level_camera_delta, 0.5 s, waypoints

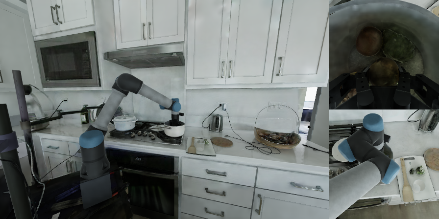R 100 370 1041, 0 100 0, 72 0 -70, 42. Camera 465, 0 16 99, 100 1 0

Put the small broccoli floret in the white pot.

R500482500500500500513
